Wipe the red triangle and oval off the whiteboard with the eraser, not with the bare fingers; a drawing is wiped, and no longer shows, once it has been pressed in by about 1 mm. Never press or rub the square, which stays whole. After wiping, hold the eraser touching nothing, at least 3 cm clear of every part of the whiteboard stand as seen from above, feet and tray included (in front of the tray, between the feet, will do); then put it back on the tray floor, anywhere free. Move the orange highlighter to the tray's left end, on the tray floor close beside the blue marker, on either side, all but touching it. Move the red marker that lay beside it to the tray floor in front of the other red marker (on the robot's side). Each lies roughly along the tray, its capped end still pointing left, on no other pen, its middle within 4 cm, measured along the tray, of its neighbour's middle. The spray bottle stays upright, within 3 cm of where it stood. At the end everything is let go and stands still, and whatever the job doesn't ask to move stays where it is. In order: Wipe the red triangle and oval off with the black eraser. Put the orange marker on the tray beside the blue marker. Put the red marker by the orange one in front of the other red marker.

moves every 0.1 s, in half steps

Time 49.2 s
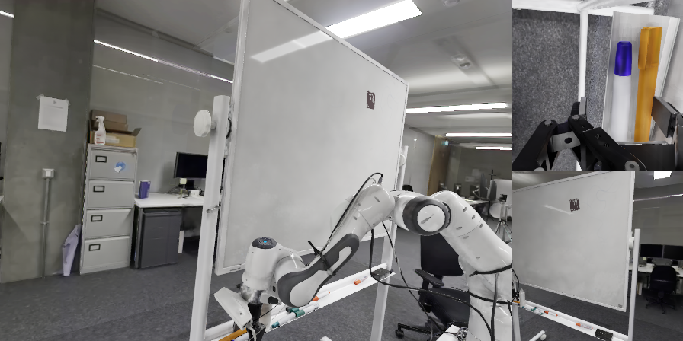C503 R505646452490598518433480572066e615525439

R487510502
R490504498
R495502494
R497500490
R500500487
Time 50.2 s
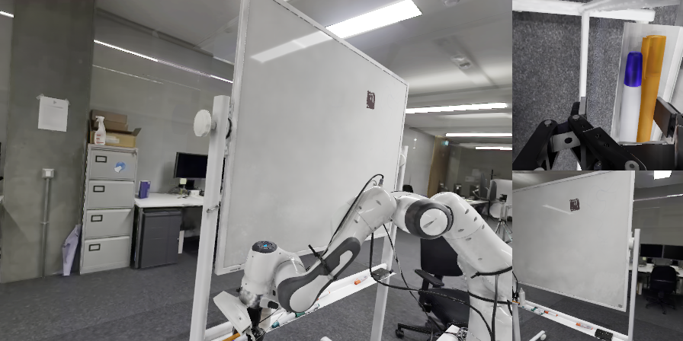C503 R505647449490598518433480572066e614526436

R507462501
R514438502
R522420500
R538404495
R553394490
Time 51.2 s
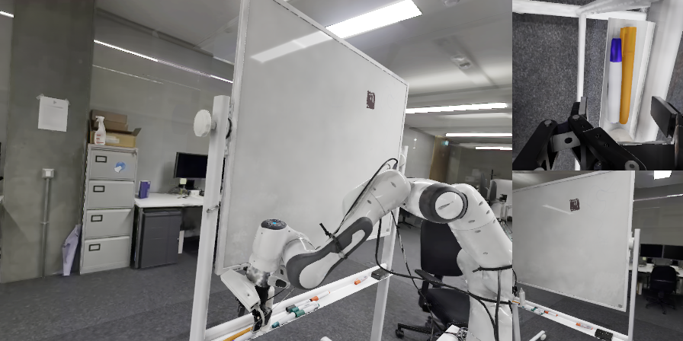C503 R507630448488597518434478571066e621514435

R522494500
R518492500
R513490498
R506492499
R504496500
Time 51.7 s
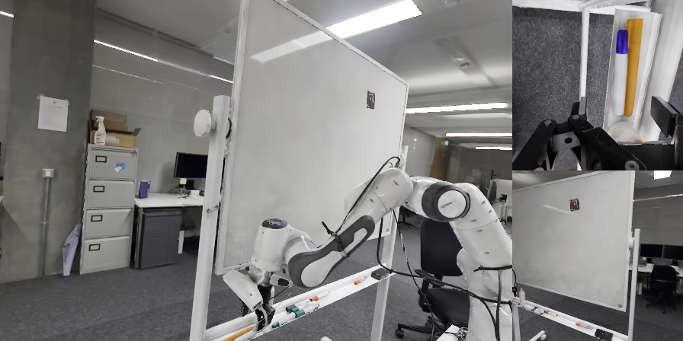C503 R510629448490598519433479572066e623513434

R500500500
hold
R498504501
R496502500
R496502500
R496502500
R496502500
R496502500
R496502500
R496502500
R496502500
R496502500
R496502500
R496502500
R496502500
R518492473495500498466
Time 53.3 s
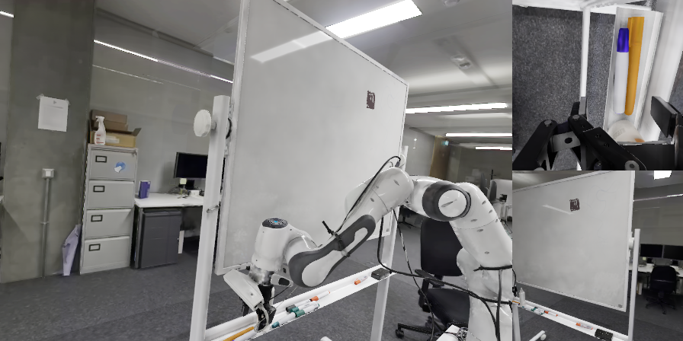C503 R510629448490598519433480571064e623512434

R540484445493500495466
R570476438489500492468
R599470439488500488479
R628468470486502489489
R646468499487502491500
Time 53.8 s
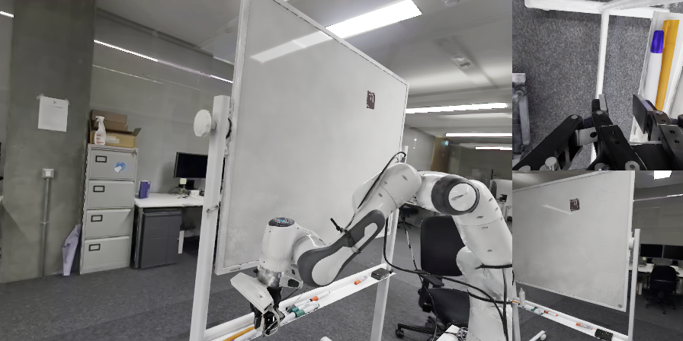C503 R520628440495599513433487573031e628507434

R664476541488502493500
R673482570487502495500
R679488596487502500500
R682492610488502503500
R677494619491502504500
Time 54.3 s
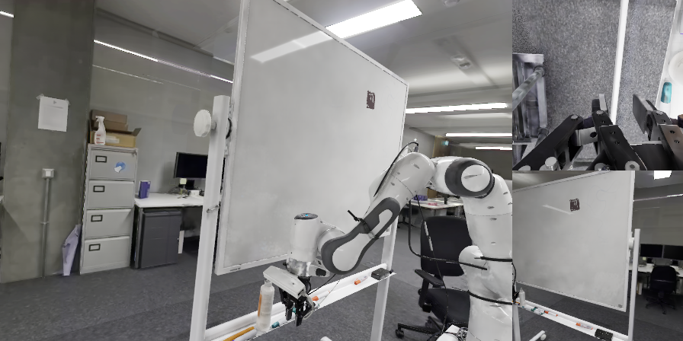C503 R544627453500600506434496575031e641496439

R674496623494502505500
R664496625495502504500
R657496629496502506500
R647496631498502505500
R641498636501502506500
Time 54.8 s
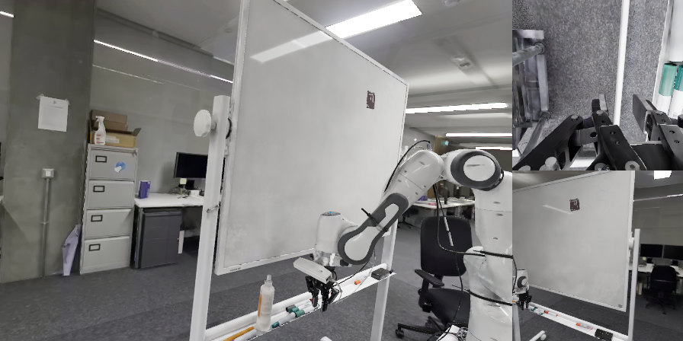C503 R574629483500600502436499577031e656489446

R636500636501502506500
R634500635501502506500
R631500635503500505500
R629500635503500507500
R629500635506500508500
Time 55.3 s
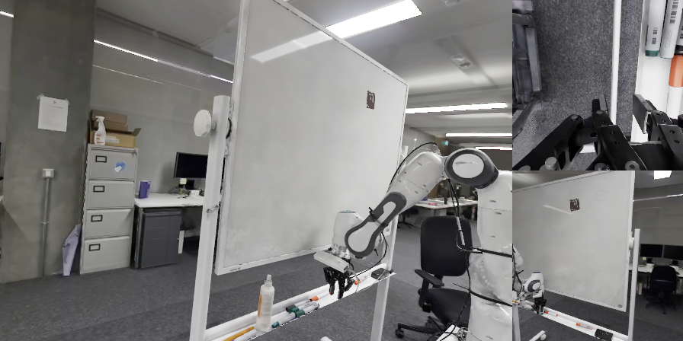C503 R599631512499600503438497578031e662487452

R628500634507500510500
R628500634509498509500
R628502634511498510500
R626506637513496509500
R624508638513496509500
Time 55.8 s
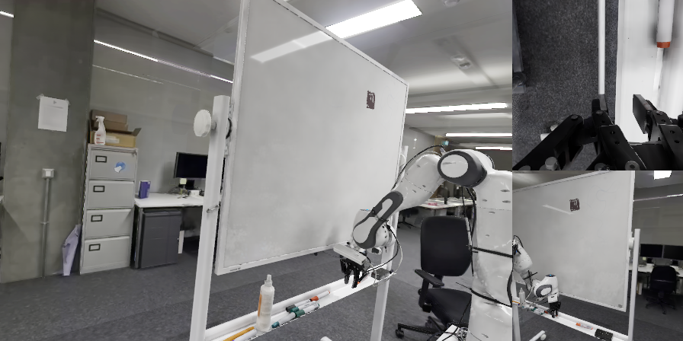C503 R623630538492599508438489578031e666488458

R618510641513492509500
R610512647515490508500
R600514649515486508500
R590518645515484508500
R577522636512484507500
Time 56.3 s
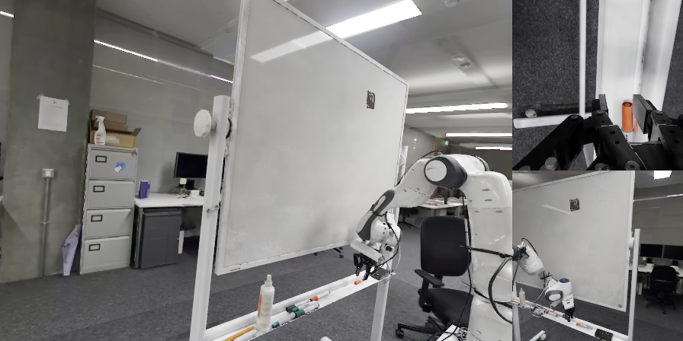C503 R643630561485598514436480574031e667491468

R569526629512486507500
R553530610509488505500
R541534595504492503500
R520528561501494502500
R504518536
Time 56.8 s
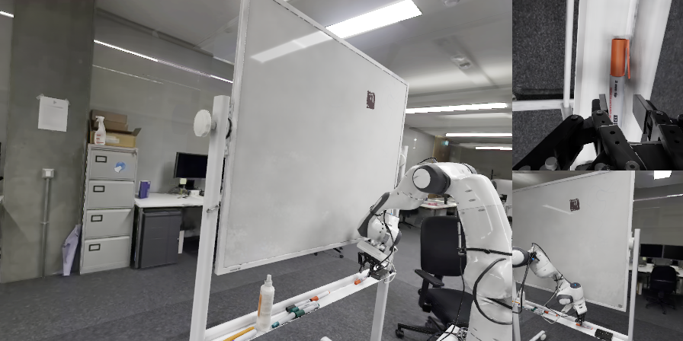C503 R656634581482597519432474569031e668498481

R492510515
R489504505
R490500503
R494500501
hold
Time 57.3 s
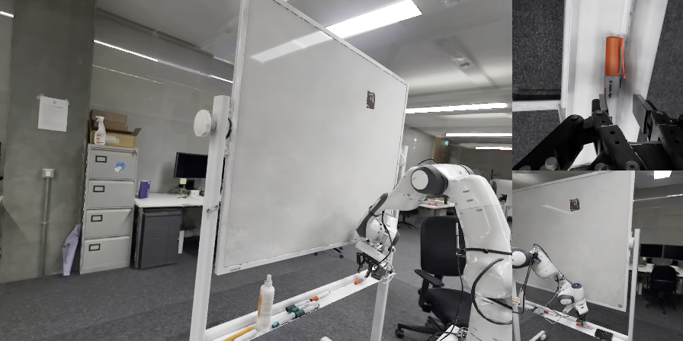C503 R655636583482596519432473568031e667499483

hold
hold
hold
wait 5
R505508502500502500500
R509514505500506500500
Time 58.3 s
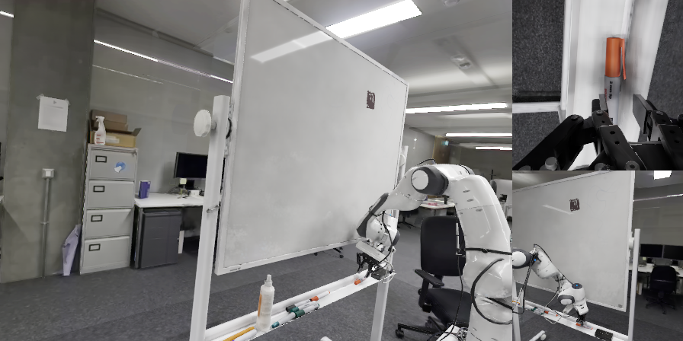C503 R655636583481596518432473568031e668500483

R509522505
R504524505
R503526505
R501524506
R503522507
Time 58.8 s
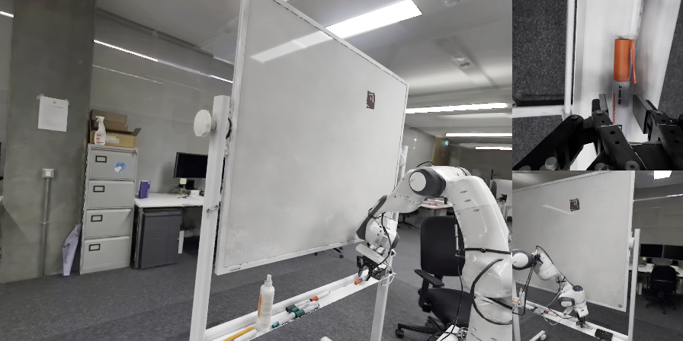C503 R656640582481597517433474570031e668502485

R505520506
R507516505
R508514503
R506512504
R508512503
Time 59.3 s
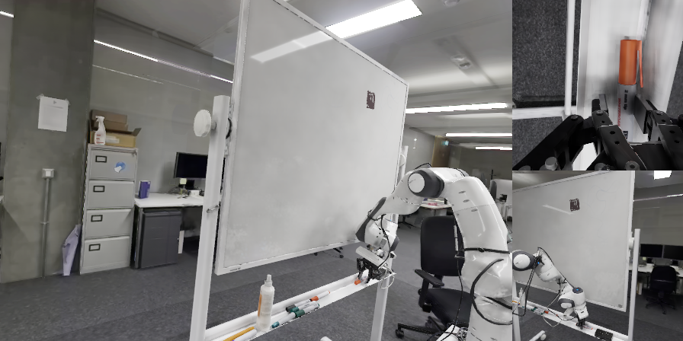C503 R656643582480597517433474570031e668503487

R508510503
R506506504
R506504504
R506504504
R506504504
R506504504
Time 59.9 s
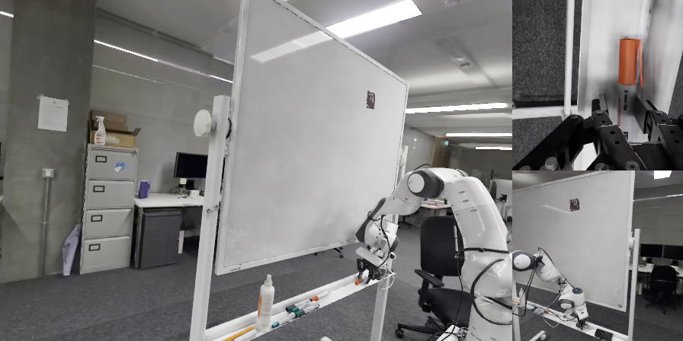C503 R656644582480596517433474570031e668503487

R505504502
R504504500
R504504498
R505504496
R505504496
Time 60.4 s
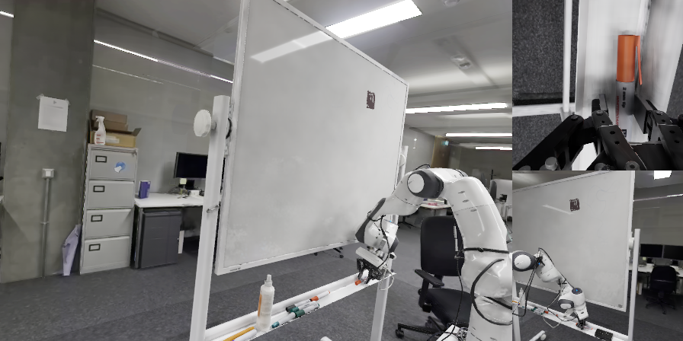C503 R656644583481596519433473570031e668503487

R504504494
R504504494499500498468
R504504494499500498468
R504504494499500498471
R501496493497500499481
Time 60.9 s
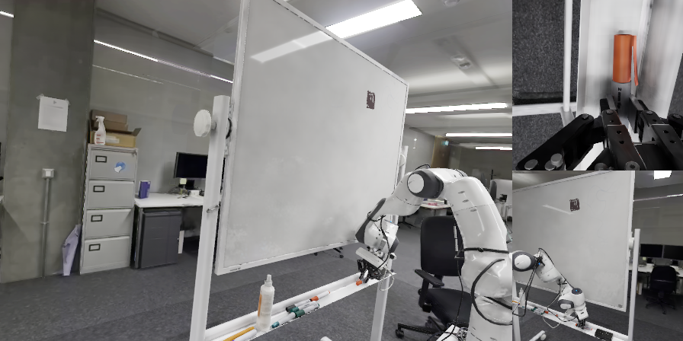C503 R657644583481596520434473570016e668503488

R501496493497500499483
R501496493497500499483
R501496493497500499483
R501496493
R501496493
R501496493
R501496493
R501496493
R501496493
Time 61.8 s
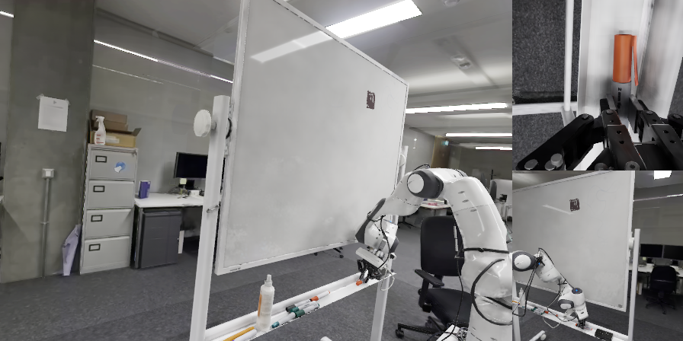C503 R657644583482596519433474570016e667503487

R499496494
R500496496
R498496496
R497496499
R498496501
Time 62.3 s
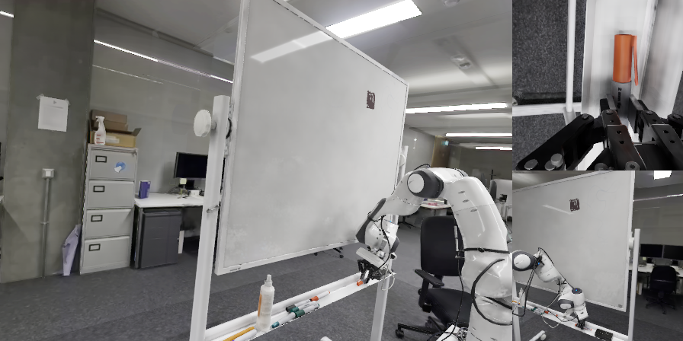C503 R657644582482597518433474570016e667503487

R496496502
R497496504
R497496504
R497496504
R497496504
R499496503
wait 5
R502482495
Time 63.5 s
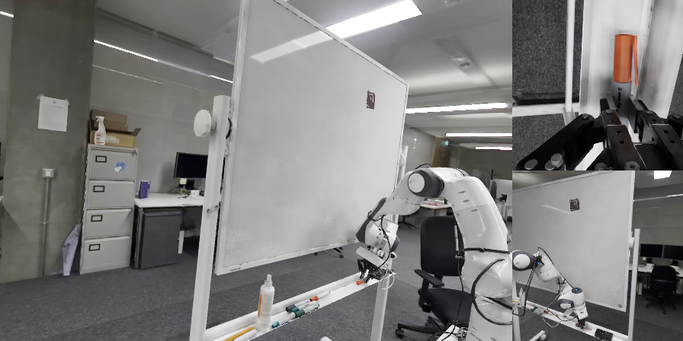C503 R657643582482597518433474570016e667502486

R505464487
R492450464496500497490
R479444443493502495490
R457448419491502491490
R437456401489502490490
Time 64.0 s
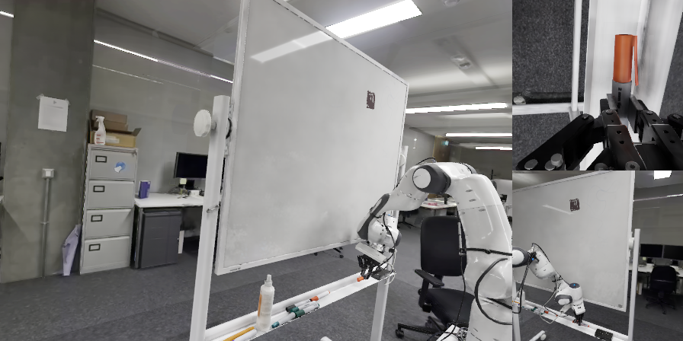C503 R654636575485598515433479571016e667497479

R417468387489504492490
R405476381489504492490
R395484378492504493490
R387488379496504495490
R383490381496506497490
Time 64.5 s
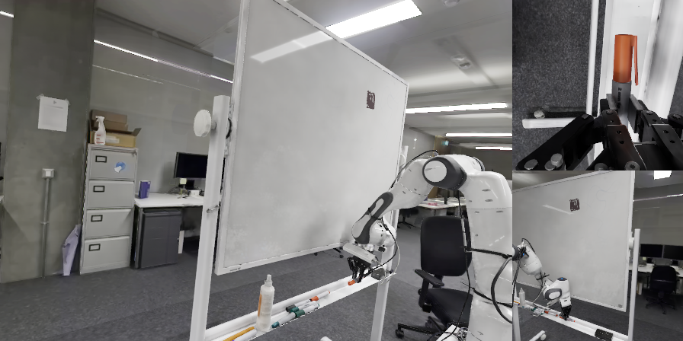C503 R636633556491599509433487573016e664491467

R381490386
R384490396499504498490
R387492403
R393494416502504499490
R398498422
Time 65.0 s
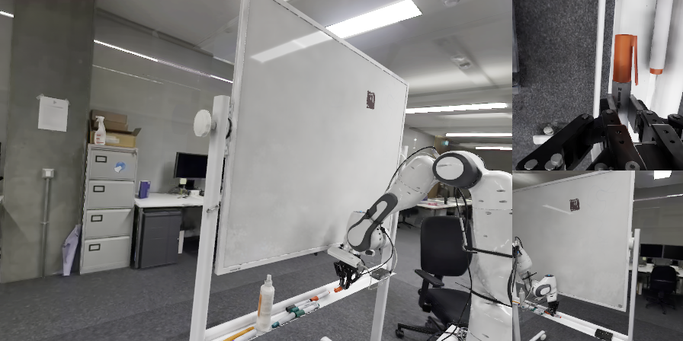C503 R611632532494600507434491575016e662489458

R409500435
R419504446
R446502470
R467502491
R484500508
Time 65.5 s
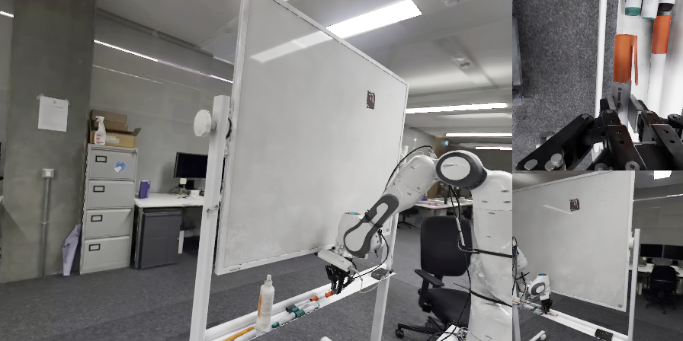C503 R601633522494600507435491575016e659489455

R491500513
R491500513
R491500513
R491500513
R490500511
R492502511
R495504507
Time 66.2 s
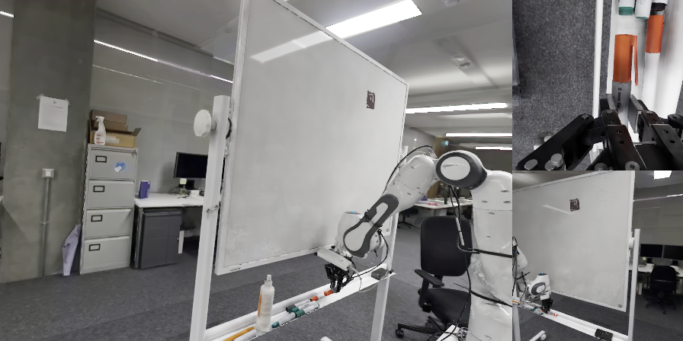C503 R600632524493599508435489575016e659489455

R497506504
R498506501
R497504499
hold
hold
